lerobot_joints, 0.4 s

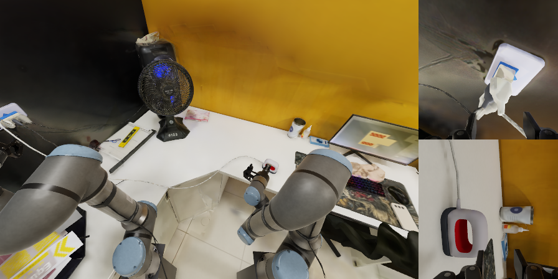R joints -44 -108 -155 22 23 -32, 497 -336 145, 80 -50 -34, 29 -18 94, 37. L joints 4 -101 -108 21 22 -108, 340 870 484, 89 44 -5, -14 38 91, 54. Camera -73 11 965, 69 3 -73, 6 -100 2
{"right_j1.pos": -44.1, "right_j2.pos": -107.9, "right_j3.pos": -154.5, "right_j4.pos": 22.1, "right_j5.pos": 23.0, "right_j6.pos": -32.0, "right_grip.pos": 42, "left_j1.pos": 4.2, "left_j2.pos": -100.8, "left_j3.pos": -107.7, "left_j4.pos": 21.4, "left_j5.pos": 22.0, "left_j6.pos": -107.7, "left_grip.pos": 62}

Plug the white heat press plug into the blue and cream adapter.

{"right_j1.pos": -44.1, "right_j2.pos": -107.9, "right_j3.pos": -154.5, "right_j4.pos": 22.1, "right_j5.pos": 23.0, "right_j6.pos": -32.0, "right_grip.pos": 42, "left_j1.pos": 11.2, "left_j2.pos": -92.1, "left_j3.pos": -117.2, "left_j4.pos": 19.2, "left_j5.pos": 15.1, "left_j6.pos": -104.5, "left_grip.pos": 62}
